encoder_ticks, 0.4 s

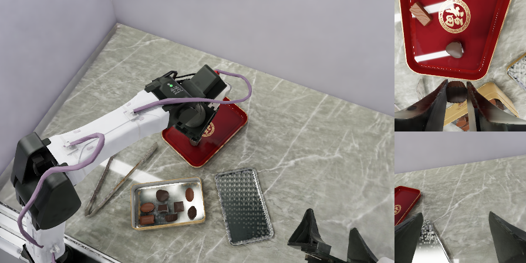R joints 25 48 21 26 23 11, 308 -219 232, 100 5 0, 5 -98 -18, 89. L joints -24 121 106 -56 -4 -11, 421 126 111, 33 -6 -94, -21 -98 -1, 27. Camera 167 -7 773, 36 17 -92, 41 -91 -1
2334,2589,2285,2349,2314,2171,89,1778,3422,3252,1414,1999,1922,27

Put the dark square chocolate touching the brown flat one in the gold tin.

2334,2589,2285,2349,2314,2171,89,1685,3073,2831,1478,1816,1412,16
